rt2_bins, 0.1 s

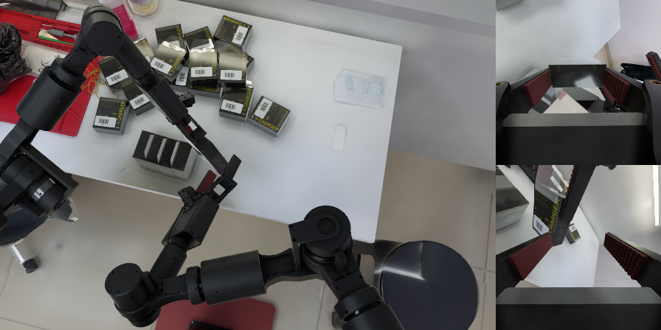R 449 7 184, 88 -15 -45, 30 -56 77, 84. L 488 69 154, -29 -53 -80, -45 -66 60, 73. Camera 208 -105 1130, 26 6 -96, 23 -97 0

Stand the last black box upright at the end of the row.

0 128 127 128 128 128 128 0 127 128 124 133 119 118 50
